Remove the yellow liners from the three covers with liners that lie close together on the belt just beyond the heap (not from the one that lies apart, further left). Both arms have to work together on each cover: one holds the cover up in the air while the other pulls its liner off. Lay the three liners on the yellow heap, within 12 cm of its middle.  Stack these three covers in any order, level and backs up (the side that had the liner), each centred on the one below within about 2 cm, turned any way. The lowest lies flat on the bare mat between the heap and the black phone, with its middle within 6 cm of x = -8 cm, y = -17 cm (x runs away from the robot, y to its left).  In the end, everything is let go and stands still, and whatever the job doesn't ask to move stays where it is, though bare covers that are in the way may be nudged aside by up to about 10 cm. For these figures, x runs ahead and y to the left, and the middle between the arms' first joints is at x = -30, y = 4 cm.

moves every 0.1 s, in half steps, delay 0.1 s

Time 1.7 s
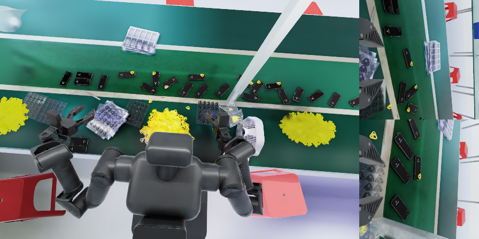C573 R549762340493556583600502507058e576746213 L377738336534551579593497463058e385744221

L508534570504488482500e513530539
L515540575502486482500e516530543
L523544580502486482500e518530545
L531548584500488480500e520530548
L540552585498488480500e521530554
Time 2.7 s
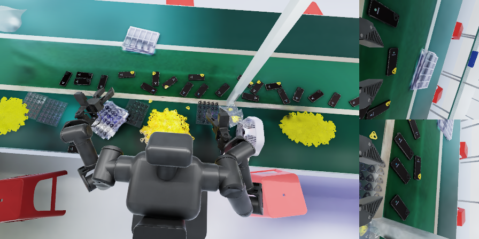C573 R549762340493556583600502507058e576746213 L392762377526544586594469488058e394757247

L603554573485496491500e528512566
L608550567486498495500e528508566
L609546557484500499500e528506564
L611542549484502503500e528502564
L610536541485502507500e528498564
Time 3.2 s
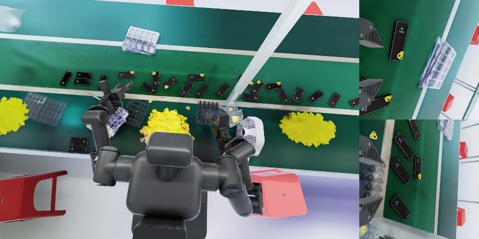C573 R549762340493556583600502507058e576746213 L416776394523555580593465498058e401759263

L607534533485504509500e527496562
L601528525485504511500e525492560
L592524518485504513500e525490556
L585520513487504517500e525488552
L573516508490504519500e522488546
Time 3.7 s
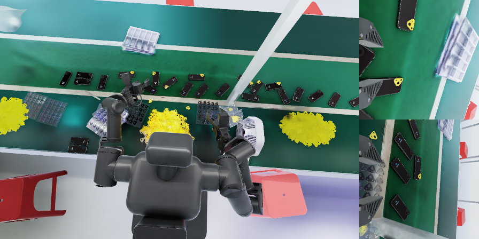C573 R549762340493556583600502507058e576746213 L440784401517568571597475501058e407758278

L567512504492504519500e520488542
L554510501492504519500e517488539
L546506500493504517500e517488535
L536504499495504516500e515488529
L528502500497504514500e512490523
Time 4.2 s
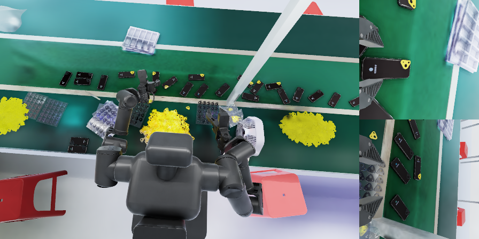C573 R549762340493556583600502507058e576746213 L453787401506575566600492501058e412755287

L522502498497502512500e510492519
L516500499499500508500e507494513
L512500499e505496508
L504500500e502498504
hold
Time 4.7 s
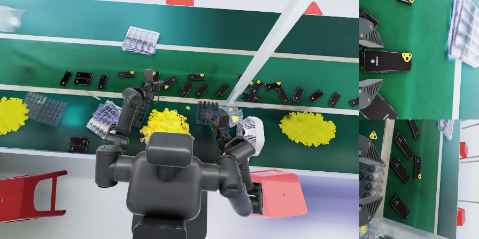C573 R549762340493556583600502507058e576746213 L457787401501576565600499500058e414754291

hold
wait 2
R500500500500500500475 L498510502
R500500500500500500475 L496518502
R500500500500500500481 L496524500
R500500500500500500493 L496524500e480494504
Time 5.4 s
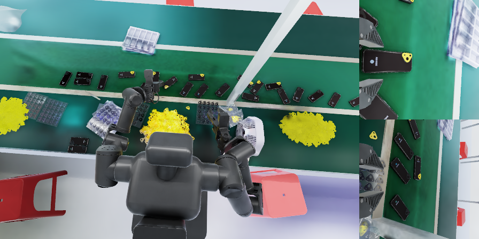C573 R549762340493556583600502507037e576745213 L457789401501576565600499500058e413753291

Re518490500 L496520500e478492504
Re522486500 L494516501
R500504498 L500510500
L500508500
L500506498498502502460
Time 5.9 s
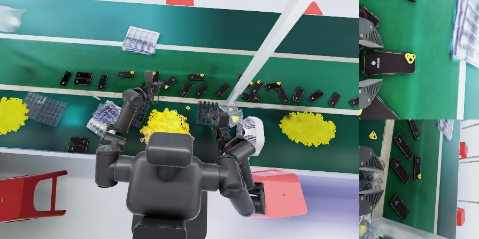C573 R549762340493556583600501508034e578744213 L456793402501576565600499500058e410753291

L500504498498502502460
Re520488500 L500500500500500500460
Re518488500 L500502500500500500460e490496501
L500496500500500500460e488494503
L498492500500500500460
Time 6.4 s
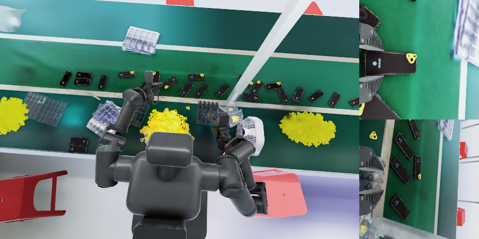C573 R549762340493556583600501508034e580743213 L456793402501577564600500499046e409752291

L500490500
L500488500
Re520488500 L498488502
Re522486500 L500488502
L500488502
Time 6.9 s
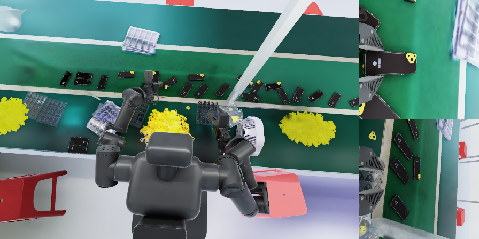C573 R549761340493556583600502507034e582742213 L456791401501577564600500499046e409752292

L500488502
L500490502e489492507
L500490502e487492507
Re520486502 L500492502
Re520486502 L502492502
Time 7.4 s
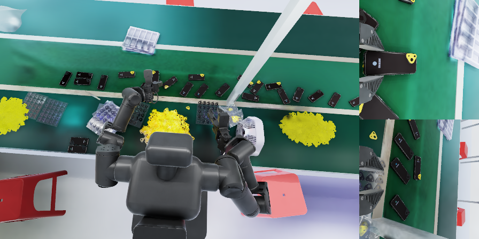C573 R549761340493556583600502507034e583741213 L456789401501577564600499499046e407751292

L502492500
L502492500
L500492502
L500492502
Re518486502 L500490502
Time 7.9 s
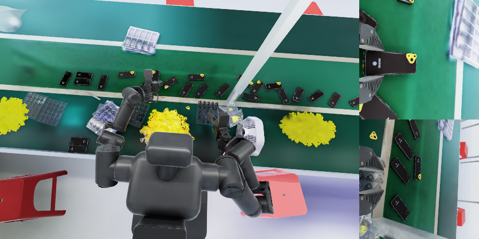C573 R549762340493556583600501508034e585740213 L456788401501577564600500499046e407751293

Re520484502 L502492502
L500494502
L500496500
hold
hold
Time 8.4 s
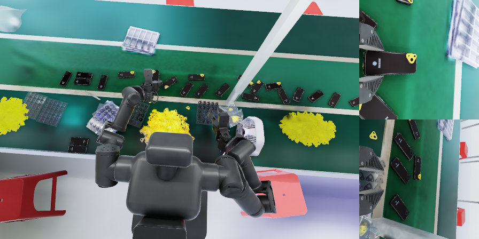C573 R549762340493556583600501508034e587738213 L456787401501577564600500499046e407751293

hold
hold
hold
L500496502502502502490e496498502
L499484508506504501490e484494503
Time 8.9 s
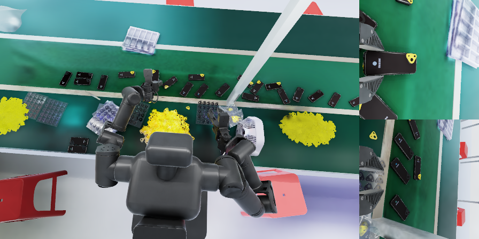C573 R549762340493556583600501508034e587738214 L456787402501577564600499499046e407751293

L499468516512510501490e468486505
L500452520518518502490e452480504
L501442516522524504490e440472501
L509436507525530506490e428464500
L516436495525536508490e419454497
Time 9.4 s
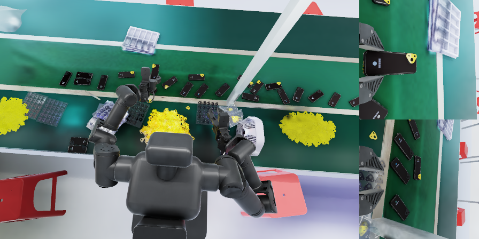C573 R549762340493556583600502508034e587738214 L456777405510566574599502485046e395745293

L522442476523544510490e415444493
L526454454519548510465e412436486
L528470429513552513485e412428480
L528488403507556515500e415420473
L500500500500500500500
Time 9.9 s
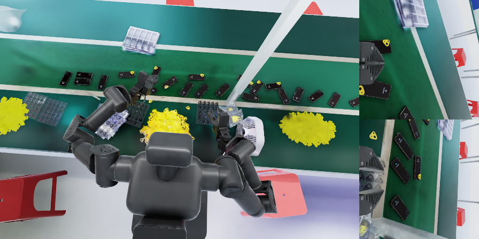C573 R549762340493556583600502508034e587738214 L462764394538556574583515446000e375731291

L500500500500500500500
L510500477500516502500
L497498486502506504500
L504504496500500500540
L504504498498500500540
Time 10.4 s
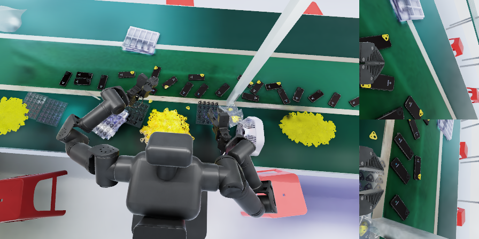C573 R549762340493556583600502508034e587738214 L462763392541555573580517442004e371726290

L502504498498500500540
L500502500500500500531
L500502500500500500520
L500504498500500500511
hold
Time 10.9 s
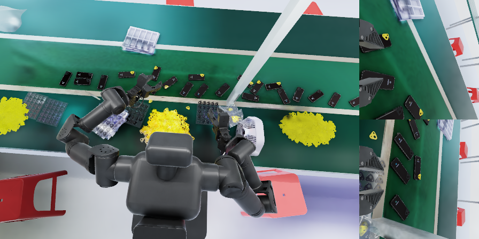C573 R549762340493556583600502508034e587738214 L462764392541555573580517442055e371726290

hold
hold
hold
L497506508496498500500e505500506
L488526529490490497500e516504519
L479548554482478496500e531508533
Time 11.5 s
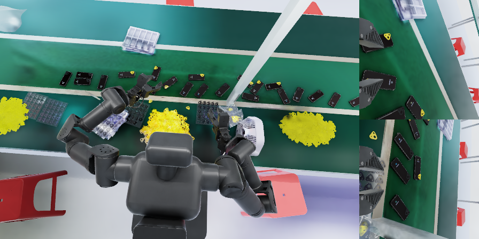C573 R549762340493556583600502508034e587738214 L462765393540557572581515443057e372726291

L472568567476472496500e542506548
L472572571474470496500e549502556
L472570565474468498500e553496558
L477560554476472500500e551492554
L482544542480478502500e544490544
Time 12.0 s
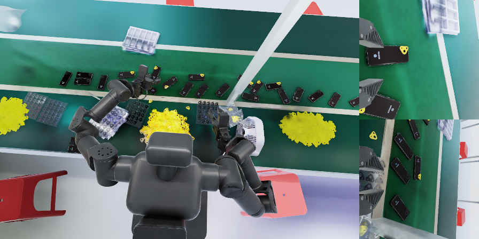C573 R549762340493556583600502508034e587738214 L456783408525572565593501464057e382727302

L486522527488486503500e529490528
L493506513496496502500e511494511
hold
hold
hold
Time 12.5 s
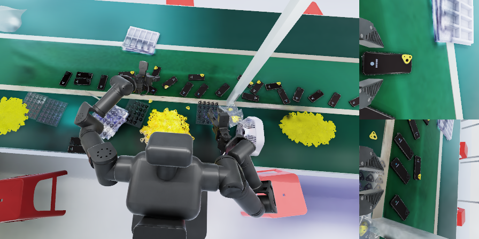C573 R549762340493556583600502508034e587738214 L453787412519577561596500471057e388726307

hold
L502510500
L502518502
L502524500
L500522500
L500520500
L500516500
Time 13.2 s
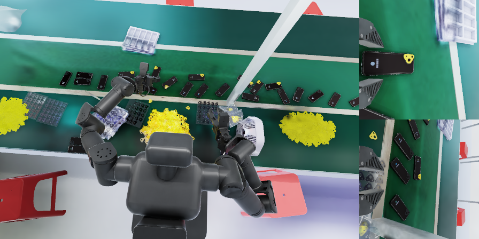C573 R549762340493556583600502508034e587738214 L453791413519577562596500471057e389727307

L502512498
L502508498
L500506498500498500460
L500504500500498500460
L502502500500500498460
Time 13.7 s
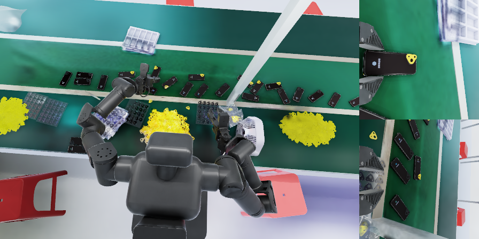C573 R549762340493556583600502508034e587738214 L453793413518577562596500472047e389728307

L500502498500500500460
L498490498500500500460
L500478498500500500460
L500468502
L503462506
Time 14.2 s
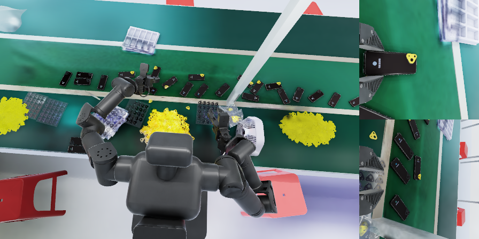C573 R549762340493556583600502508034e587738214 L453791412518577561596500472046e389727307

L500474504
L500486504
L500496502
L500496502
L500496502
L500496502
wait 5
L500496500502502500490e496498498
L497486494506510499490e481492492
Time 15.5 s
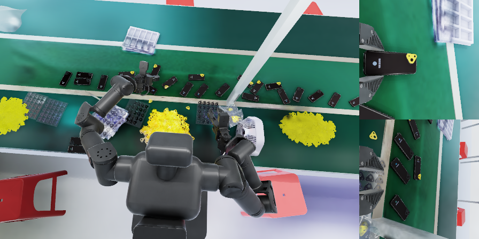C573 R549762340493556583600502508034e587738214 L454787412519576562596500471046e387725307

L494476482510518501490e460482481
L493468464512526503490e445474473
L499464442512538503490e432466462
L503466415512546503490e425456450
L506474385508550505490e423448441
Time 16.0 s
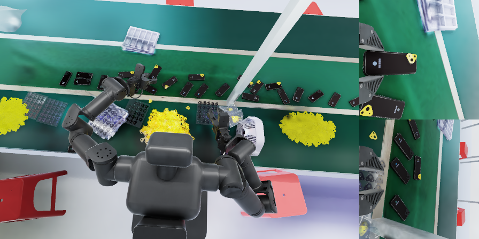C573 R549762340493556583600502508034e587738214 L452779404534570563586504449046e375719300

L511484350503554506490e426442432
L515488324498558504490e431438424
L511494302492558505490e439436421
L508498293486554505490e451436420
L506498295484550503490e461440425
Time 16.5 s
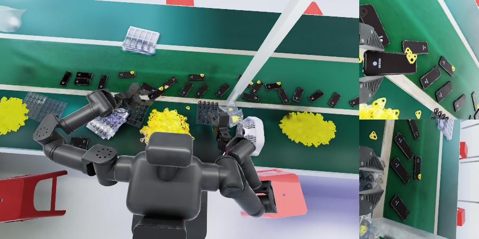C573 R549762340493556583600502507034e587738214 L454774362558572539550506414046e358704282

L503494309484544503490e472446430
L502492337484536503490e481456441
L501490377488528501490e488466457
L500494428494516499490e494480472
L499500470e497492488
